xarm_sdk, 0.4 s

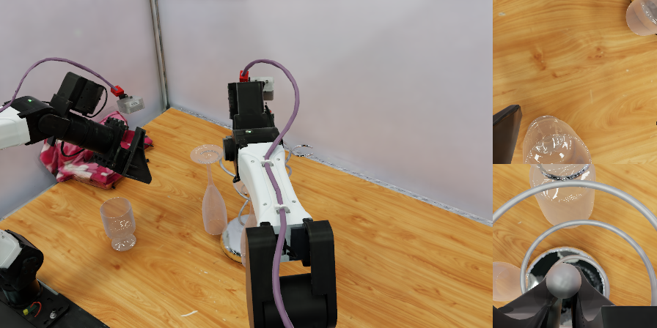R 399 -4 263, 78 40 -49, 47 -88 3, 6. L 283 227 191, 67 -36 -65, -23 -93 27, 92. Camera -237 -397 820, 66 43 -62, 55 -84 0
right.set_servo_cartesian([398.6, -4.4, 263.2, 176.3, -60.7, 31.2])
right.set_gripper_position(51)
left.set_servo_cartesian([283.2, 226.9, 190.9, 157.3, -44.9, 2.5])
left.set_gripper_position(843)

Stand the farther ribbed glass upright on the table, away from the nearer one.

right.set_servo_cartesian([396.3, -0.5, 292.9, 178.9, -64.7, 42.2])
right.set_gripper_position(0)
left.set_servo_cartesian([320.1, 206.6, 220.4, 133.0, -60.6, 13.1])
left.set_gripper_position(850)
